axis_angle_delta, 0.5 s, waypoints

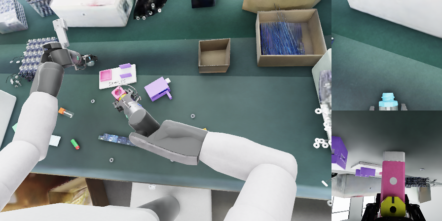R 439 108 94, 60 59 -53, -70 71 0, 42. L 656 335 24, 48 15 -87, 31 -95 0, 53. Camera 152 -204 737, 33 19 -92, 6 -98 -18

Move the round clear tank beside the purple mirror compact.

right gripper: 2.9
left position: 0.1 0.0 0.2; rotation: 0.66 -0.69 -0.28 0.3; gripper: 4.9
